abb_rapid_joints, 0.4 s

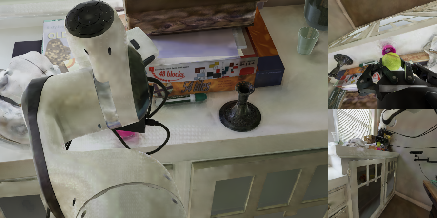R joints -9 14 -1 -91 -10 127 22, 715 -152 75, 33 -18 -93, 47 88 0, 64. Camera 88 -14 770, 63 -23 -74, -34 -94 0
MoveAbsJ [-9.4,13.7,-0.7,-90.7,-9.5,126.6,22.4], vmax, fine, tool0;
g_MoveTo 64.1;

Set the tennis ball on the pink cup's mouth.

MoveAbsJ [-9.4,13.8,-0.8,-93.2,-9.7,129.2,22.7], vmax, fine, tool0;
g_MoveTo 24.4;
